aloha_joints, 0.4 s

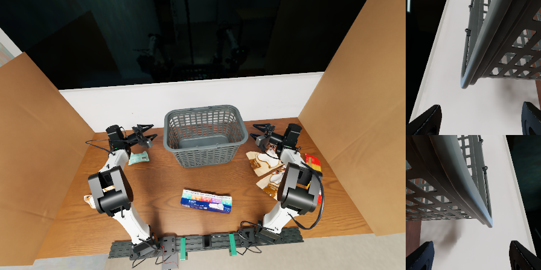R joints -26 102 65 21 -73 -93, 449 -295 270, 68 73 -8, 21 -8 98, 58. L joints 16 113 81 16 73 91, 504 243 274, 56 -82 -8, -23 -6 -97, 59. Camera -63 2 894, 63 -3 -77, -9 -100 -3
[0.284, 1.977, 1.412, 0.285, 1.275, 1.594, 0.60, -0.456, 1.775, 1.136, 0.368, -1.272, -1.619, 0.59]

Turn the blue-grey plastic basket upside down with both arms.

[0.257, 2.082, 1.588, 0.177, 1.401, 1.806, 0.58, -0.449, 1.846, 1.268, 0.248, -1.363, -1.834, 0.58]
